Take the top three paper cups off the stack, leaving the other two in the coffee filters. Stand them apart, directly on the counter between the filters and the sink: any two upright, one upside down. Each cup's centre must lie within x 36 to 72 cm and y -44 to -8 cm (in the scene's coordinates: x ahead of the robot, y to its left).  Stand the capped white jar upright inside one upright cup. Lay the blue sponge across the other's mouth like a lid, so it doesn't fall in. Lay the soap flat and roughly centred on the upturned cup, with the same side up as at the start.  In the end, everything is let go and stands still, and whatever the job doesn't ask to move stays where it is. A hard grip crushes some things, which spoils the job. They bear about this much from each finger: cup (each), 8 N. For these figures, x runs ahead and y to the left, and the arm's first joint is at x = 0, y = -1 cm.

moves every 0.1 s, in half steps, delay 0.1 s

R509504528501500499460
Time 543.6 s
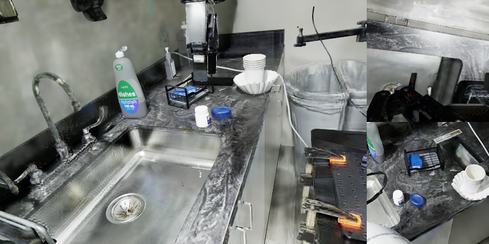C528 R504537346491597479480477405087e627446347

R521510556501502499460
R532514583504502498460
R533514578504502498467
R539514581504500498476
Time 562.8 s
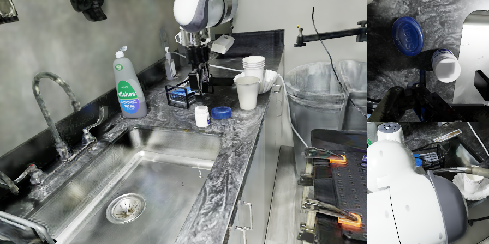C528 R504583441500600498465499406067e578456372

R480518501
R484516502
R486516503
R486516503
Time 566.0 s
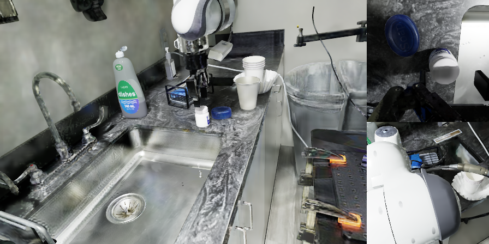C528 R503588440501600499463500407067e575457372

R493532507
R490532507
R490534507
R490534507
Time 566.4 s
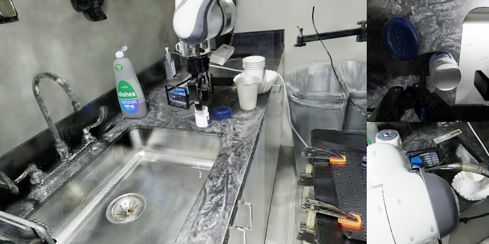C528 R503591439501600499462500407067e574458372

R489532509
R489526509
R487520507
R487514507
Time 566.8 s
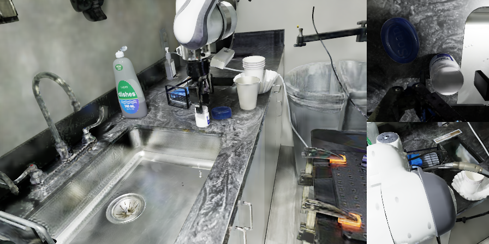C528 R504593440501600499462500407067e573459373

R487512507
R487512507
R487512507
R490512507
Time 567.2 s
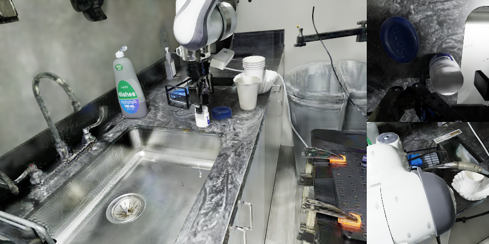C528 R503593439501600500463500407067e572459373

R492510509
R495506509
R496502507
R499498504
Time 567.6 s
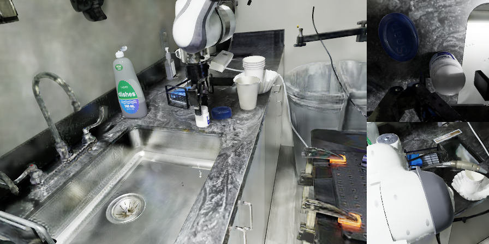C528 R502595440500600500463500407067e571460374

hold
hold
hold
R501498496
R503498497
R503498497
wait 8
R501498499500500500460
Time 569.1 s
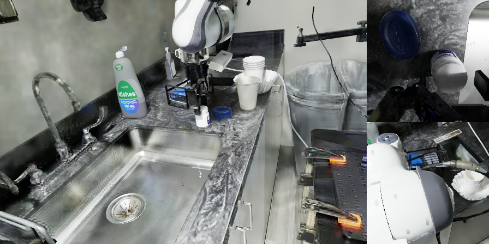C528 R502595441500600500463500407067e571460374

R501498499500500500460
R501498499500500500460
R501498499500500500460
R501498499500500500460
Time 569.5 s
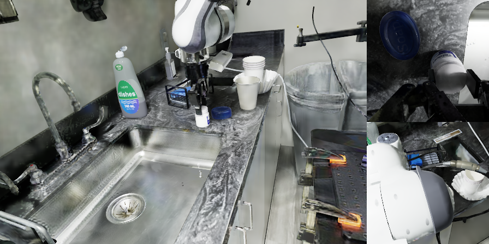C528 R502595441500600500463500407045e571460374

R501498499500500500460
R501498499500500500460
R501498499500500500460
hold
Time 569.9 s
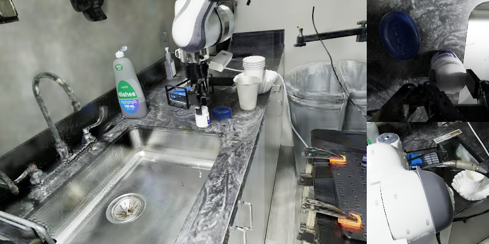C528 R502595440500600500463500407044e572460374

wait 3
R500456500
R500414500
R502374504
R504350507
R529356522
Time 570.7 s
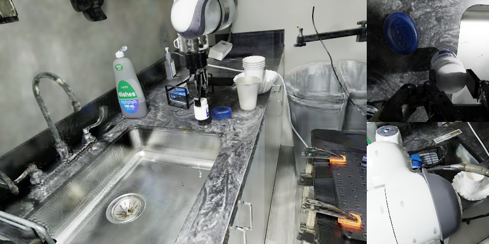C528 R502584440499600498464498407044e577456372

R552372532
R572412546506502497490
R581446551504502496490
R584472551
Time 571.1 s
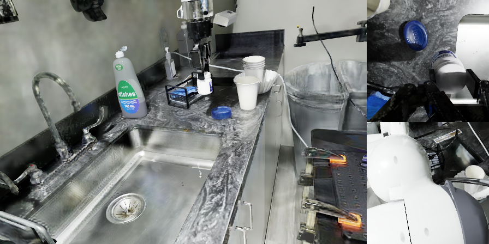C528 R509565444499600498463498407044e588451368

R586486551
R588490553504498496490
R586488551506496497490
R586490551504496498490
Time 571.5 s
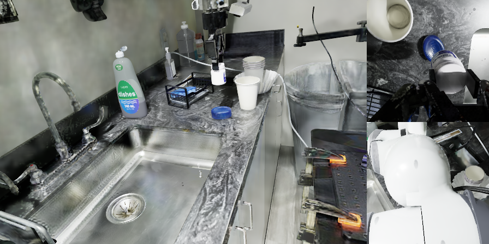C528 R521562451499600498462498407044e594449368

R586492551
R581496549
R561498538504498496490
R551502534504498496490
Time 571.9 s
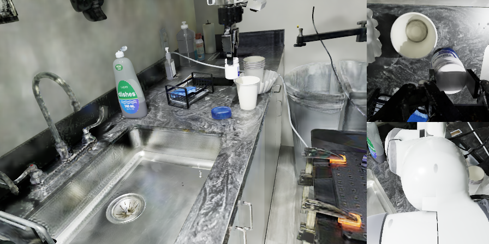C528 R534561457499600498463497407044e598448368

R543504530506498497490
R541506530506496497490
R538506530506496497490
R532504530506498497490
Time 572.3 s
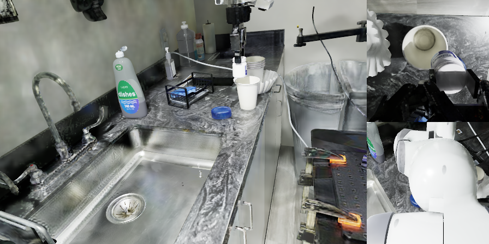C528 R540562460499600497463497407044e600448369

R525502529507498498490
R522502529507498498490
R521502528507498498490
R521502528507498498490
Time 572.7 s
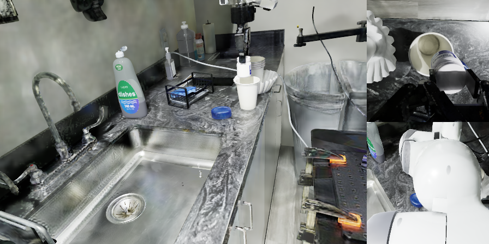C528 R544563461500600497463497407044e600448369

R518502528507498498490
R514502526507498498490
R508502524507498498490
R505500521507498498490
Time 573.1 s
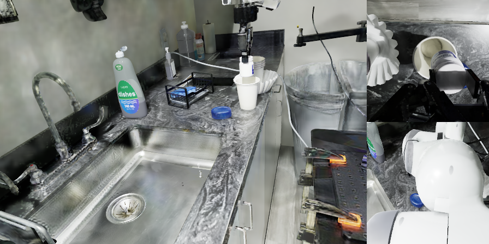C528 R546563462500600497463497407044e601448369

R504500523507498498490
R504500523507498498490
R503502520507498498490
R503502514
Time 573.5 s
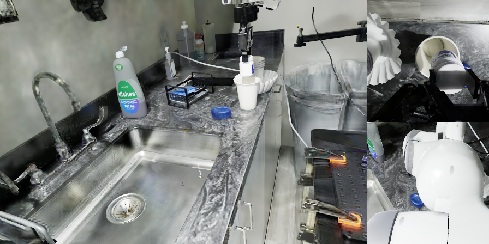C528 R546563463500600498463498407044e601448369

R502504510
R500504506
R500504503
hold
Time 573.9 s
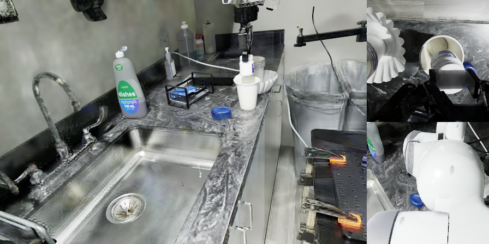C528 R546563465500600500464500407044e601448369

hold
hold
hold
R499526501
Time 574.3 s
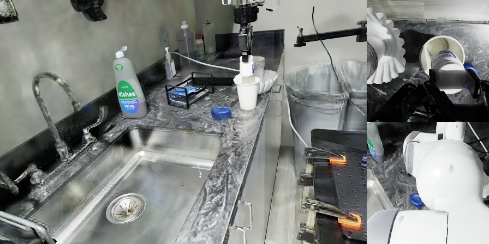C528 R546563465500600500464500407044e600448370

R499554501
R500580500
R499594499
R496592496
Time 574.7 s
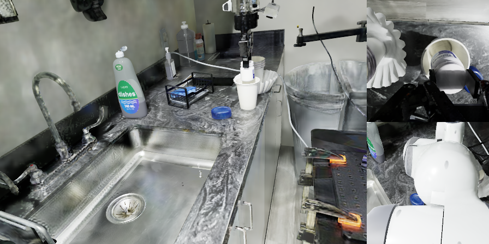C528 R547570465501600501464502407044e597449371

R494580497
R491566497
R490542496
R489532495
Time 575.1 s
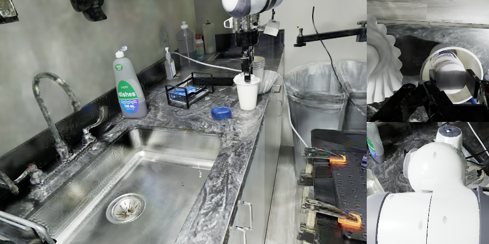C528 R548582466503600501464502407044e591452375

R489526495497502506490
R489524495497502506490
R489524495497502506490
R490524493
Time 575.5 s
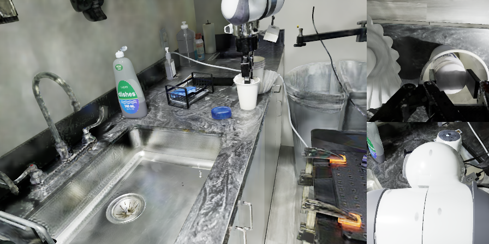C528 R548586466503600501464502407044e588453377

R488524492
R488522492
R490520493
R490514493
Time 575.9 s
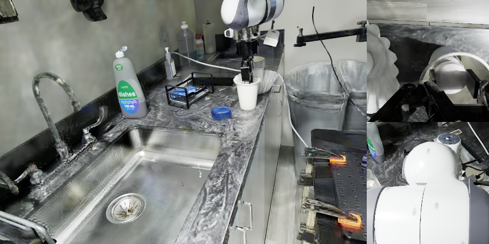C528 R548590466503600501464502407044e587454378

R490508493
R490504493
R487502493497502506490
R491500495
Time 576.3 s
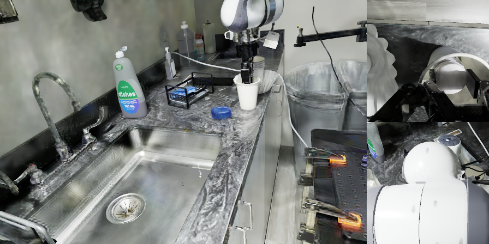C528 R547591466502600501464501407044e586455379

R494500497
hold
hold
hold
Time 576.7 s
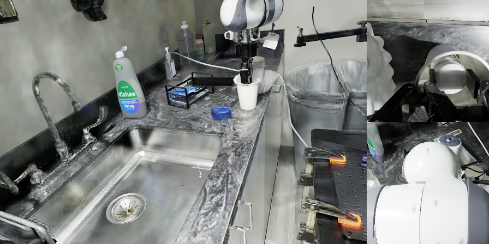C528 R547591465500600500463500407044e586455379

R499498499500500500514
R500498500500500500506
R500496500500500500506
hold
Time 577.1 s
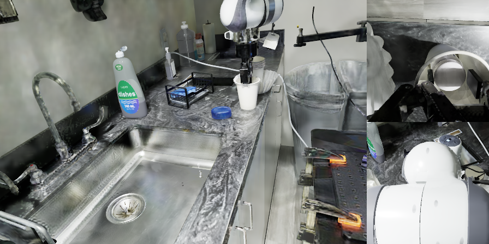C528 R547591465500600500463500407049e586455379

R502452504
R503408508
R515374531
R531358549
